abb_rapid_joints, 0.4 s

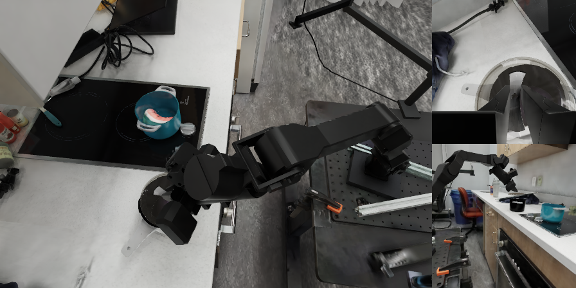R joints 46 128 133 -47 23 42, 461 375 142, 75 21 -62, 2 -96 -29, 9. Camera 310 500 623, 20 -47 -86, -92 -39 0
MoveAbsJ [45.7,128.5,132.9,-47.2,23.2,41.7], vmax, fine, tool0;
g_MoveTo 9.0;

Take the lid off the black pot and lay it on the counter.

MoveAbsJ [51.0,130.0,132.9,-46.0,24.2,42.6], vmax, fine, tool0;
g_MoveTo 0.0;
